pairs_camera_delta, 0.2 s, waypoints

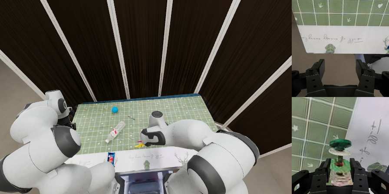R 47 348 954, -7 75 66, 34 64 -69, 30. L -548 269 856, 6 93 36, 100 -8 4, 50. Camera 1064, -2 -65 -76

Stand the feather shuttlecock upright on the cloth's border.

R: position x=-18 y=+16 z=-13 rotation rx=-4.9 ry=-11.3 rz=+5.8 grip=-30 | L: position x=+0 y=+0 z=+0
